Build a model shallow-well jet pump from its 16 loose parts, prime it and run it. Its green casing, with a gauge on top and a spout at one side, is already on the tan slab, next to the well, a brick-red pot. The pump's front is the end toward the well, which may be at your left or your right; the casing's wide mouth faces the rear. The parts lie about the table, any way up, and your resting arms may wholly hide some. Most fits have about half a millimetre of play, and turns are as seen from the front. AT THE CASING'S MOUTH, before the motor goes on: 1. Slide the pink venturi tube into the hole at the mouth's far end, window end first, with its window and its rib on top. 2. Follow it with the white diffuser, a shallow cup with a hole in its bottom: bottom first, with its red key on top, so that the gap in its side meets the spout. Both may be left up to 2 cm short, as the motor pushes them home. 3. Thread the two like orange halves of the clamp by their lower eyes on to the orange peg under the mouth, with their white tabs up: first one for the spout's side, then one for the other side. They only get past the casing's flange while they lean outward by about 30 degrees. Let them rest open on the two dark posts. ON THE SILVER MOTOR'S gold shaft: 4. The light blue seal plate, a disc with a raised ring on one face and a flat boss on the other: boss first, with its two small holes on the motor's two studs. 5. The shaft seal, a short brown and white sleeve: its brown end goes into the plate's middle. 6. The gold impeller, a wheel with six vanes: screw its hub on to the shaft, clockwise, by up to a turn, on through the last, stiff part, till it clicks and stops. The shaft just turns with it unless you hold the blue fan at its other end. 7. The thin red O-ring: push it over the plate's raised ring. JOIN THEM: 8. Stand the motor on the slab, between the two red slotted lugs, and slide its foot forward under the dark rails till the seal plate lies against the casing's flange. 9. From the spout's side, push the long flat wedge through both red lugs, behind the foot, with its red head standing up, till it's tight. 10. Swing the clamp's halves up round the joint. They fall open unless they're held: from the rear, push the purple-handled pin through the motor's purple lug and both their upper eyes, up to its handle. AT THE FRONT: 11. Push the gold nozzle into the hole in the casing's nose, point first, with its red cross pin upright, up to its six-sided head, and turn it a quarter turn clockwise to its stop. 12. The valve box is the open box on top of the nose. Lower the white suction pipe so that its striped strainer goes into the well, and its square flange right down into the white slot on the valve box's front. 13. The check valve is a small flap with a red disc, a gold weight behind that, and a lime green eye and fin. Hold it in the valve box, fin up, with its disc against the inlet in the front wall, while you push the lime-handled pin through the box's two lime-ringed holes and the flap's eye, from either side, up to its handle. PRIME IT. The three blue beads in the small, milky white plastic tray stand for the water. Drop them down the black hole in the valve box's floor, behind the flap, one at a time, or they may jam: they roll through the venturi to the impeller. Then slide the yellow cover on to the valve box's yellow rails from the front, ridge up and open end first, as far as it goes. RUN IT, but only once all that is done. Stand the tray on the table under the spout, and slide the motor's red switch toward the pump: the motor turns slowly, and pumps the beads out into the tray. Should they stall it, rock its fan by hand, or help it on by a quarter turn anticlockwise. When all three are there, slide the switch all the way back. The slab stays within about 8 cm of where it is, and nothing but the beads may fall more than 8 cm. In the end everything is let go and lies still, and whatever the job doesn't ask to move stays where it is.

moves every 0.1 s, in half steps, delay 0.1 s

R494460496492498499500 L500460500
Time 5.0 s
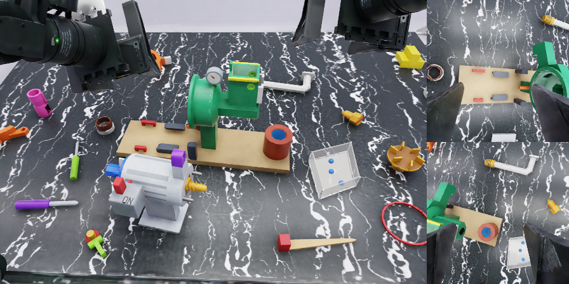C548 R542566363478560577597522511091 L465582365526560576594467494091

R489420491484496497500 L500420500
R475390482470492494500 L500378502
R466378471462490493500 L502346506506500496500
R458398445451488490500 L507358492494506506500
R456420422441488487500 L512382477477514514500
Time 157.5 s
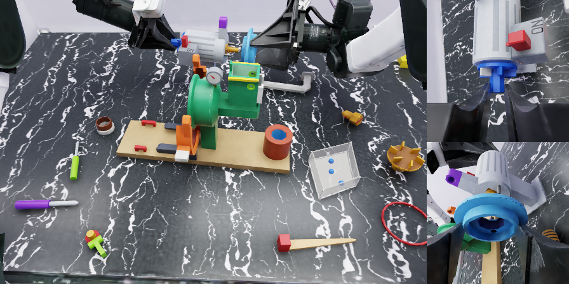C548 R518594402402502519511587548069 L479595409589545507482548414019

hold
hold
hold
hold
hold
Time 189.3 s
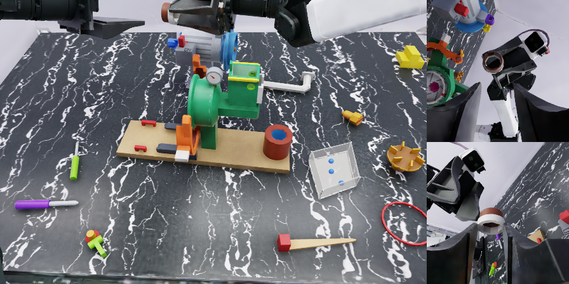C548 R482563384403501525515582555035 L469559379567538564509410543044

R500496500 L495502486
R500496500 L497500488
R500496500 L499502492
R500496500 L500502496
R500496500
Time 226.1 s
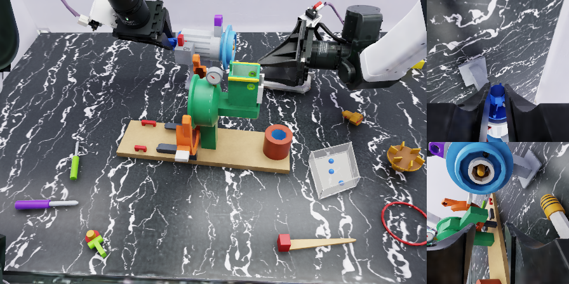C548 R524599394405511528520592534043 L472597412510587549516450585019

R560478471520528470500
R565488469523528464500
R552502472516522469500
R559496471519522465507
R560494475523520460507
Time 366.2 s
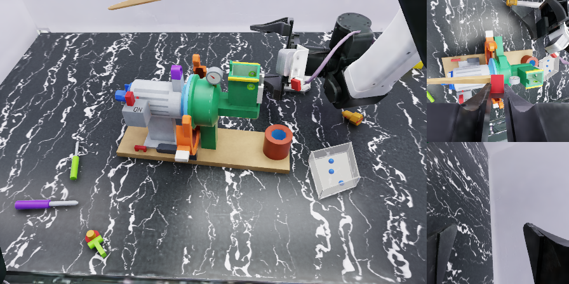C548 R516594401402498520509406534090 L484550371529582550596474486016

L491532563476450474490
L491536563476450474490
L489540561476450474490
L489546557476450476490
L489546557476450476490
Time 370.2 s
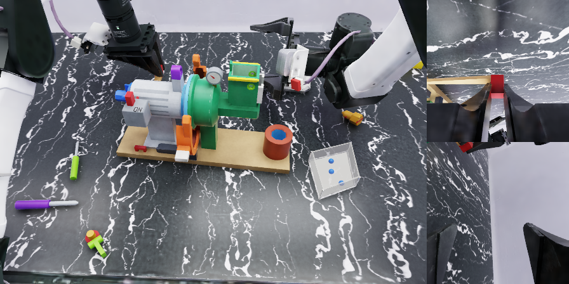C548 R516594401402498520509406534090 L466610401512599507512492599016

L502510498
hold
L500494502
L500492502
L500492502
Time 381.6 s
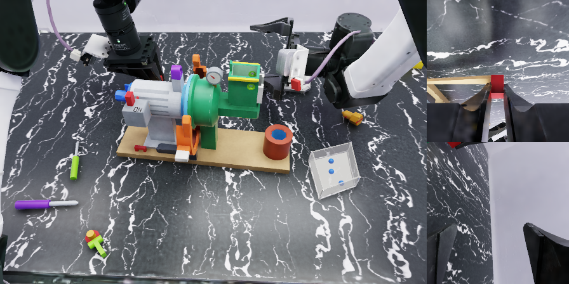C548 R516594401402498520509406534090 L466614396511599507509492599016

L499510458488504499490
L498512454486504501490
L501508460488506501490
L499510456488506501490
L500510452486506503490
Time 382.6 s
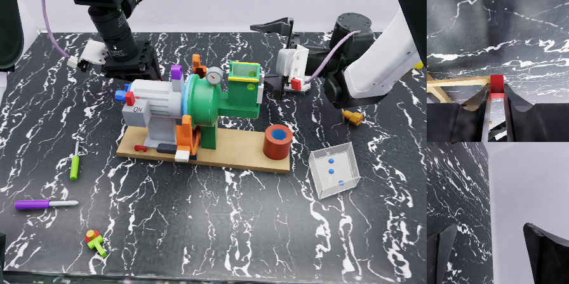C548 R516594401402498520509406534090 L465614394512599512508487599016

L499512442478506504490
L497512442478506504490
L499512442478506504490
L497512442476506504490
L499512442476506504490
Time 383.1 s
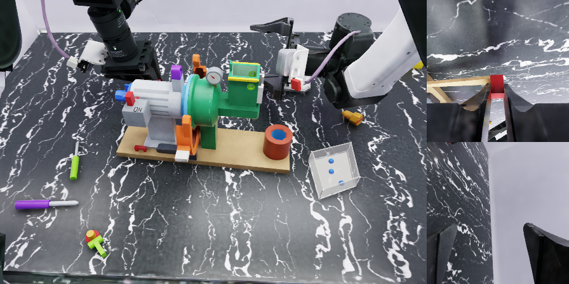C548 R516594401402498520509406534090 L465614394513598512508487599016

L499512442476506504490
L497514442476506504490
L497512442476506504490
L499512442476506504490
L499512442476506504490
L500500500500500500490
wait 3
L500500504
L501498512
L501496518
L501496518
L501496518
L501494516
L501494518
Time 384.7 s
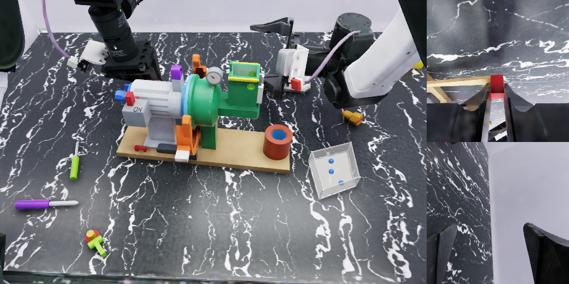C548 R516594401402498520509406534090 L465614394512599510508489599016

L501494516
L501494514
L503494514506500498490
L503496514506500498490
L503496514506500498490
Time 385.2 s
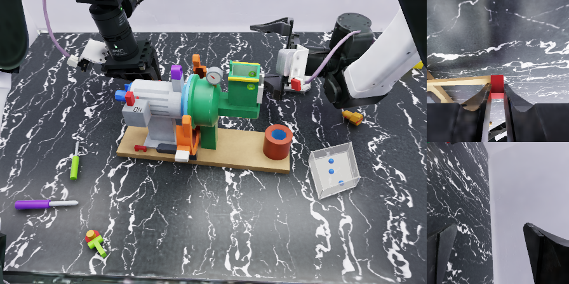C548 R516594401402498520509406534090 L465614394512599509508490599016

L503496514506500498490
L503496512506500498490
L505496512506500498490
L503496512506500498490
L503496512506500498490
L503496512506500498490
L503496512506500498490
L503498510502502500490
L501500508496504502490
L502502506492506505490
L500504504487506507490
L495510488483504507490
L484540449469504510490
L476566418459502513490
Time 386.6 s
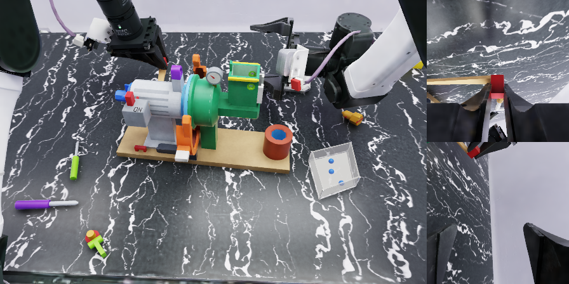C548 R516594401402498520509406534090 L468606405515597520510478597016

L477568410457502513490
L477566410459502513490
L477564408459500513490
L477558408461500511490
L477550410463500511490
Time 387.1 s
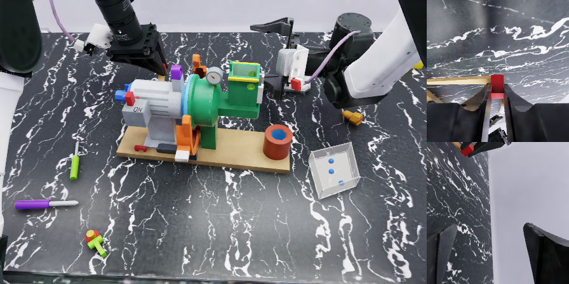C548 R516594401402498520509406534090 L468610402513598514511484598016

L479542412465500509490
L478530418469500510490
L480522424473500508490
L482516426473500508490
L480512426473500508490
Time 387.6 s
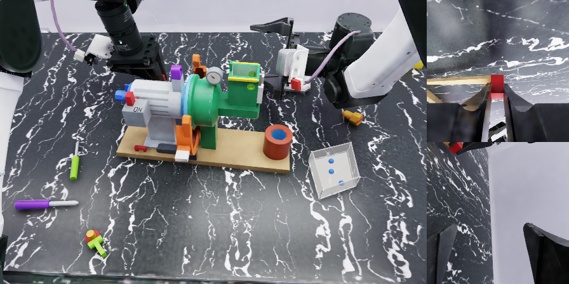C548 R516594401402498520509406534090 L467614399513598512511487599016

L480512426471500510490
L480512426471500510490
L480512426471500510490
L482512428473500508490
L483514430471500508490
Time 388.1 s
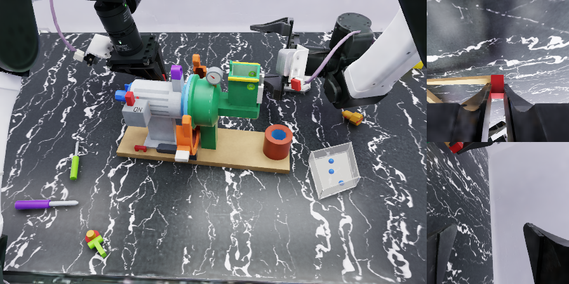C548 R516594401402498520509406534090 L467613399513598513511485598016

L483516430469500508490
L483518432467502507490
L483518432469502508490
L485518433469502508490
L485518433469502508490
L485518433469502508490
L485518433469502508490
L485518433469502508490
L485518433469502508490
L485518433469504508490
L485518433469504508490
L485518433469504508490
L500500500500500500490
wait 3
L500500502
L503496512
L503494516
L505494516
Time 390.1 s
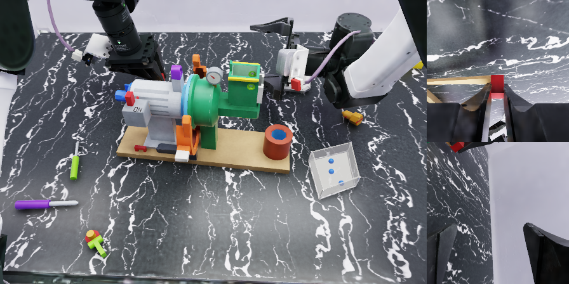C548 R516594401402498520509406534090 L466612399512598514509485598016

L505504518
L508512529506500498490
L508516529506500498490
L508516529506500498490
L508514529506500498490
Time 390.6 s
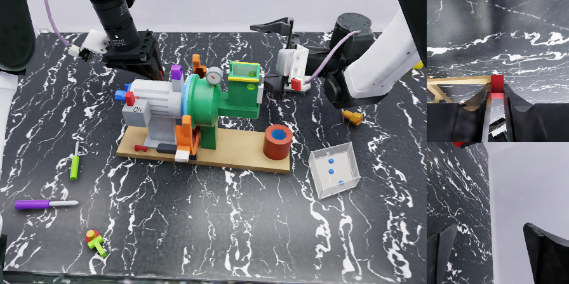C548 R516594401402498520509406534090 L466611398511599511510488599016

L506508527508498497490
L506496525510498497490
L504492522510498497490
L504492522510498497490
L504492520510498499490
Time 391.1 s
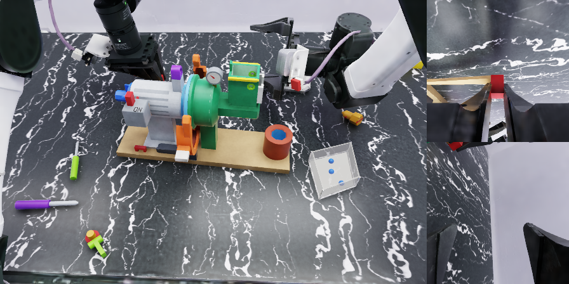C548 R516594401402498520509406534090 L467613399512599509510490599016

L503494518510498499490
L501494514508498499490
L501494514506498500490
hold
L493500487494500504490
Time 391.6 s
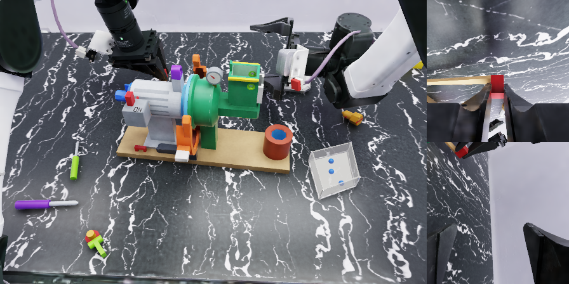C548 R516594401402498520509406534090 L468612403514598516510483598016

L495500486494500504490
L495500486494500502490
L495500486
L497500488
L499498492
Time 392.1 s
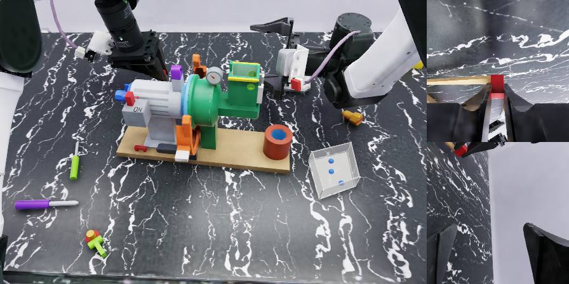C548 R516594401402498520509406534090 L467613402513598514510485598016

L498498494
L500498496
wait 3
L494498500496500502490
L488498499490500503490
L488498501490500503490
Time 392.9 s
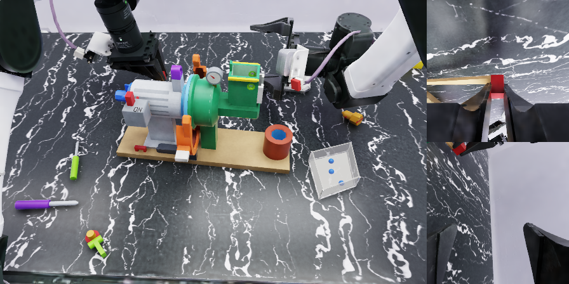C548 R516594401402498520509406534090 L467612401513598512510486599016

L488506501490500503490
L489526491484502505490
L487538485482502505490
L489538487484502505490
L491534485488502503490
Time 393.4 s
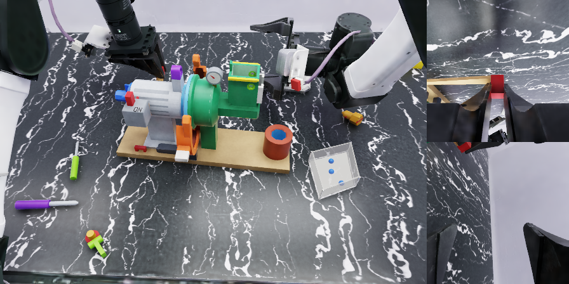C548 R516594401402498520509406534090 L467610400512599508510491599016

L491530487490502503490
L493528491492502501490
L492528493492502501490
L492528493492502501490
L492528493492502501490
L492528493492502501490
L494528494492502501490
L496522494494502502490
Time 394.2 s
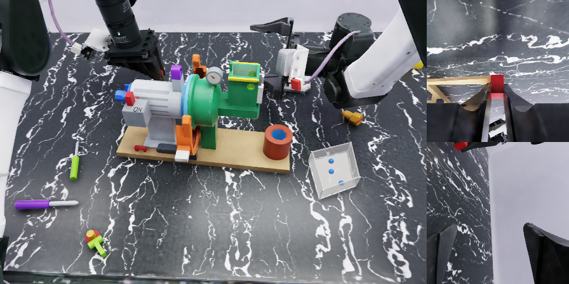C548 R516594401402498520509406534090 L466612399511599506510493599016

L500512496
hold
L502494500
L502494500
L502494502
L502494502
L502494502
L502494502
L502494502
L502494502
L502496502
L504498498500502502490
L506502494500504504490
L505502492
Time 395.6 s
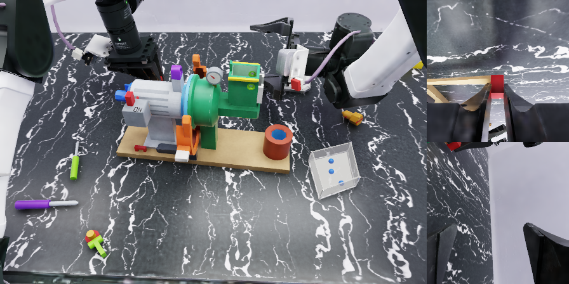C548 R516594401402498520509406534090 L465615398510599503511496599016

L503506492498504504490
L501506488
L501506484498504504490
L500506480498504504490
L500506476496504504490
L502498480
L501494482
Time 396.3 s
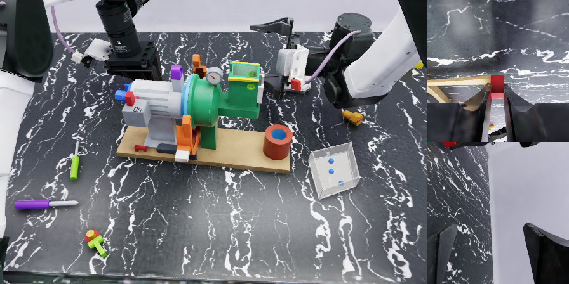C548 R516594401402498520509406534090 L465616396510600500511499599016

L502494480
L502492480
L503490486
L503488488504502502490
L504488494506502502490
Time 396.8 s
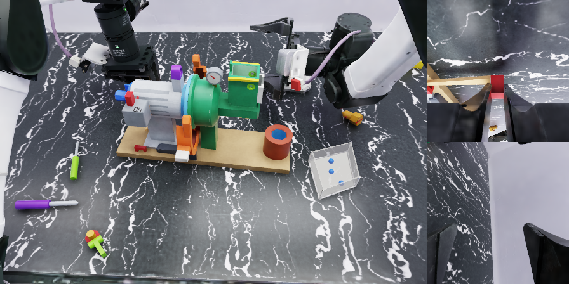C548 R516594401402498520509406534090 L464617392509600497512502599016

L504488496506502502490
L504488498506502502490
L504488498506502502490
L504488498506502502490
L504488500506502502490
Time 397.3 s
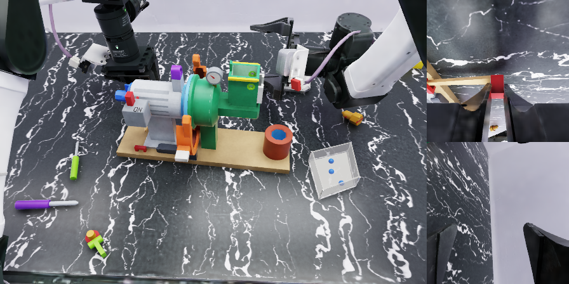C548 R516594401402498520509406534090 L464617392509600497512502599016

L504488500506502502490
L502488502
L500490504
L498492504
L500494504
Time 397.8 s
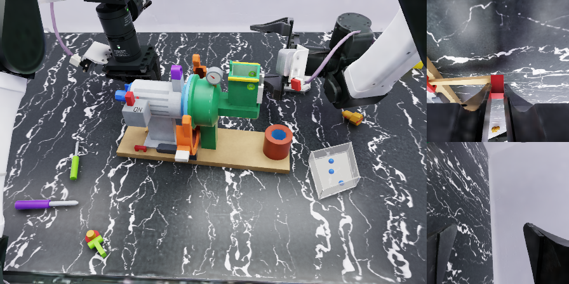C548 R516594401402498520509406534090 L465616392508600499513500599016

L500496502
L500496502
L500496502
L500496502
L500496502
L500496502
L500496502
L500496502
L502496502
L502496502
L500498494
L501498488
L500500480
L500502474498500498490
L499504468
L497506462492500499490
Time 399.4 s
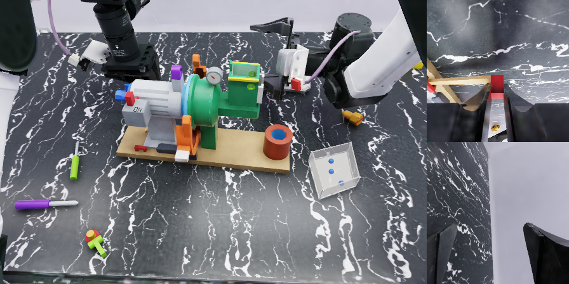C548 R516594401402498520509406534090 L465615392509600504513495599016

L497510458486500501490
L496514452480502502490
L496514450476502502490
L494518443472502504490
L495520437468502503490
L495520435466502503490
L495520437468502503490
L495520437468502503490
L495520437468502503490
L495520437468502503490
L495520437468502503490
L495520437468502503490
L495520437468502503490
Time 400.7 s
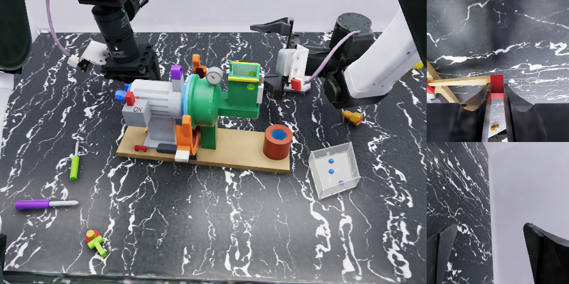C548 R516594401402498520509406534090 L465615392509599505513494599016

L495518437468502503490
L495518437470502504490
L495518437470502504490
L495518439472502504490
L495518439472502504490
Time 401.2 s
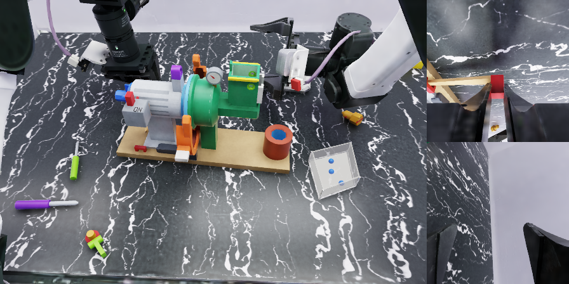C548 R516594401402498520509406534090 L465615392509600504513495599016

L495518439472500504490
L495518439472502504490
L500500500500500500490
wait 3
L500498504
L501496512
L501494516
L501494516
L501494516
L501492516506500498490
L503492516508500499490
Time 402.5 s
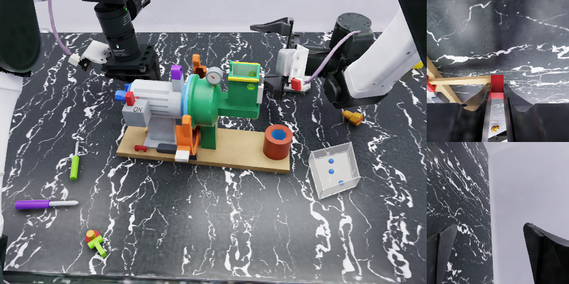C548 R516594401402498520509406534090 L465615392508600501513498599016

L503492516508500499490
L501492516508500499490
L503492516508500499490
L503492516508500499490
L501492516508500499490
L501492516506500498490
L501492516506500498490
L501492516506500498490
L501494514506498498490
L501496510
L501496510
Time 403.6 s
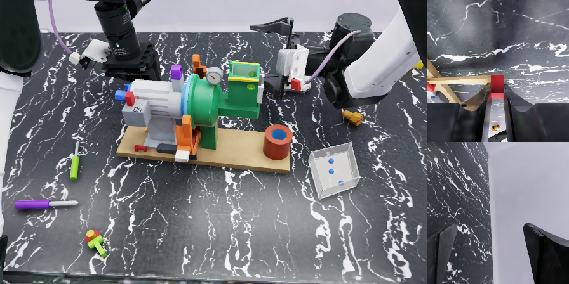C548 R516594401402498520509406534090 L465615392508600501514498599016

L501496510
L501496508
L501496508
L501496508
L501498508
L502498506
L502498506
L502496506
L502498506
L502498506
L502498506
L502498506500500500490
L502498506498500500490
L504498506496500502490
L504498504494500502490
L502500498490500501490
L498504494488500503490
L494520473478502504490
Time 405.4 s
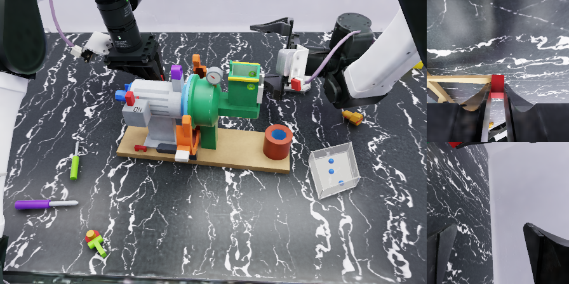C548 R516594401402498520509406534090 L467609399511599509511489599016

L488546453467504509490
L481568436461504513490
L479574430461506515490
L479566430465506513490
L479562430467506513490
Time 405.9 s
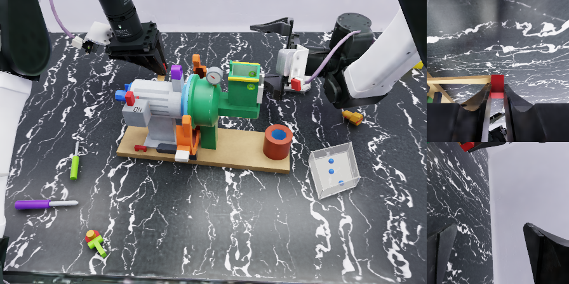C548 R516594401402498520509406534090 L468607400512599508510490599016

L480562426467506513490
L480556426469506514490
L481546430471506512490
L483536436475506510490
L485528439479506510490
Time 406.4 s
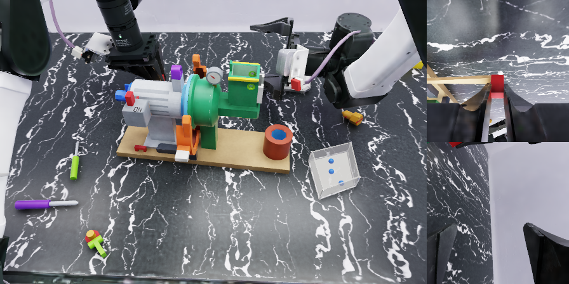C548 R516594401402498520509406534090 L467612396511599502510497600016

L485524439479508510490
L484522443481508511490
L486520449483508511490
L486522449481508511490
L486520449481508511490
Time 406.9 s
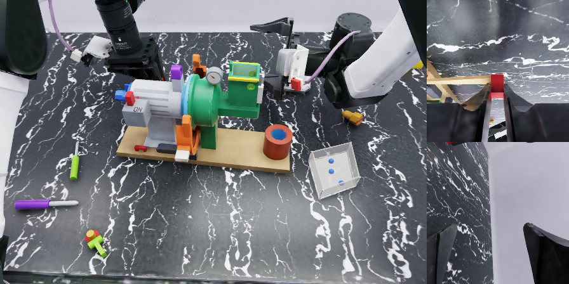C548 R516594401402498520509406534090 L467613394511599501509498600016

L486520451481508511490
L486520451481508511490
L488518455483508509490
L489516459485508509490
L490512471489506507490
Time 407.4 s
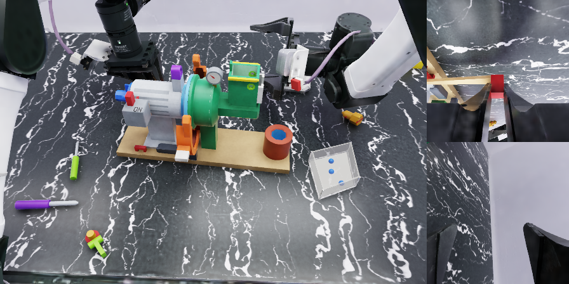C548 R516594401402498520509406534090 L467614390510599495511504599016

L491506485496504506490
L492504495
L494504500
L496504502
L496504504
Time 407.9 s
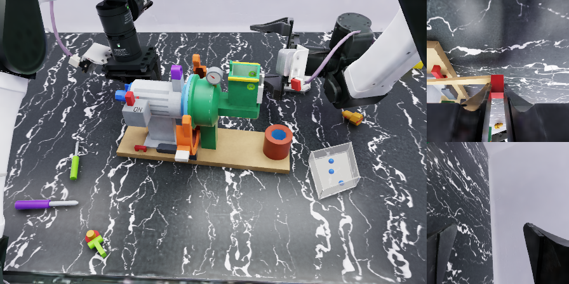C548 R516594401402498520509406534090 L466615388508599493513506599016

L496502504
L498502504
L498504504
L498502504
L498502504
L498502504
L498504504
L498502504
L499494512508500501490
L500484520514500499490
L497480532518500499490
L499478542518500497490
L504478552516498495490
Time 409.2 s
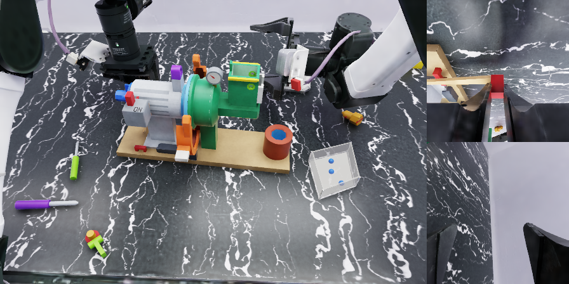C548 R516594401402498520509406534090 L465614389505600496513504599016

L505476563519498493490
L511478569517498491490
L509498559509500491490
L507532541496500494490
L502548522489500493490
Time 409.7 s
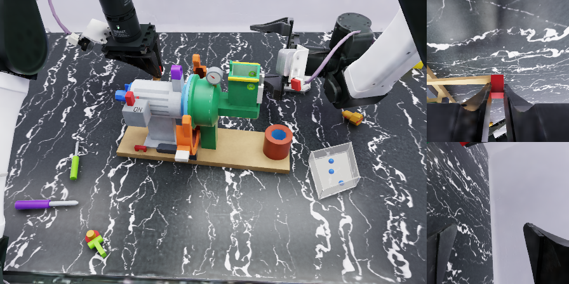C548 R516594401402498520509406534090 L466608400506599510514489599016

L499548508486498495490
L502540502487498493490
L504532502489498493490
L506524504491498491490
L506526502491498491490
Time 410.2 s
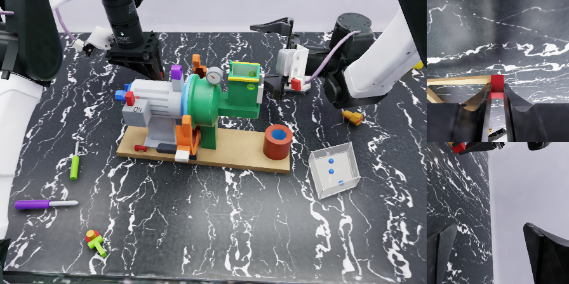C548 R516594401402498520509406534090 L465614401505600506514494599016

L504530498489498493490
L504526500491498491490
L506530500491498491490
L506530500489498491490
L506530500489498491490
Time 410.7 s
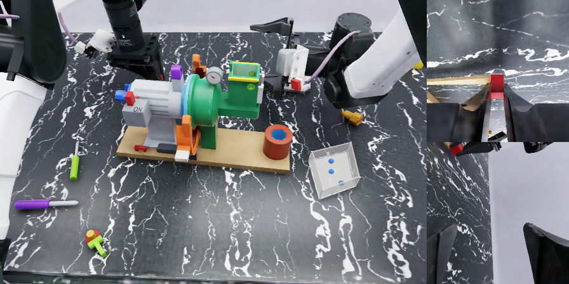C548 R516594401402498520509406534090 L465615401504600504514495599016

L506528500491498491490
L506522496491498491490
L506514496493498491490
L506514496493498491490
L506514496493498491490
L506514496493498491490
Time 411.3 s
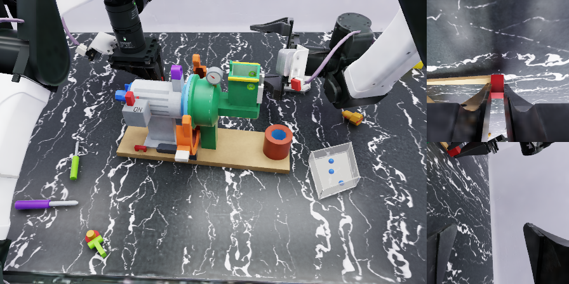C548 R516594401402498520509406534090 L465618402504600503513497599016

L506512498494498494490
L506504498496500494490
L508500501
L506500500
L504498500
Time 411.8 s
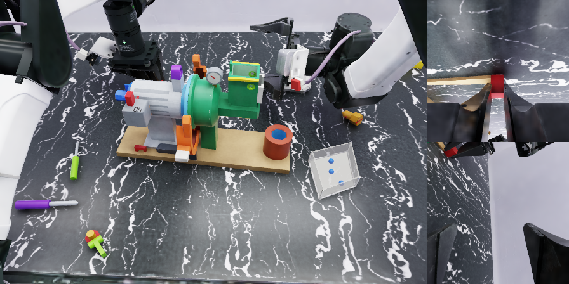C548 R516594401402498520509406534090 L465619401507600500513500599016

hold
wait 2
L500498502500500500514
L500498502500500500513
L500498502500500500512
hold
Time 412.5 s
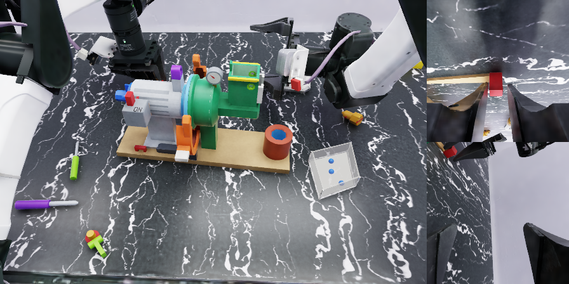C548 R516594401402498520509406534090 L465619402507600501513498599028

L498504496497500490500
L498504496494500477500
L496504496492502469500
L492502499493500463500
L496500502495502459500
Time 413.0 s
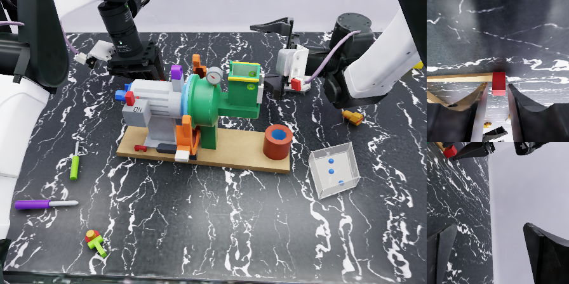C548 R516594401402498520509406534090 L464619401518598496512501599028

L502500500495502458500
L510498499495504458500
L512496499495504456500
L512500499497504468500
L510504499498502478500
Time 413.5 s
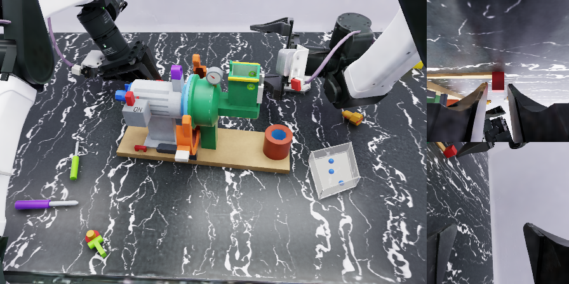C548 R516594401402498520509406534090 L463618401539592493513502599028

L510504499499502486500
L510500501501502490500
L508502499501500492500
L508504501
L506506498
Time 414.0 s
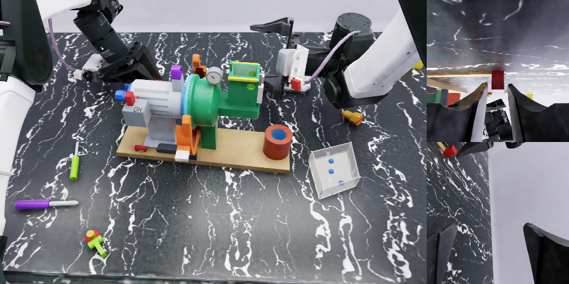C548 R516594401402498520509406534090 L464618401543590493513502599028

hold
hold
L500494502
L500492502
L500492500
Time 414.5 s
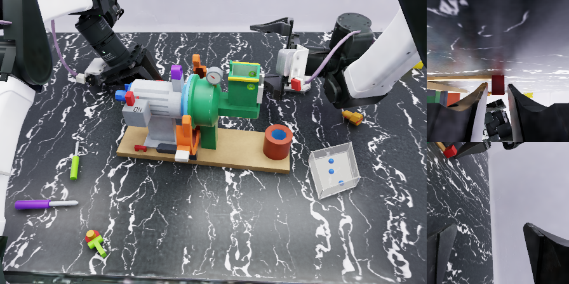C548 R516594401402498520509406534090 L465619401545589493513501599028

L500494500
L498492502
L498494502502500502472
L498494502500500502472
L500494502502500502482
L498494502502500502485
L498494502502500502485
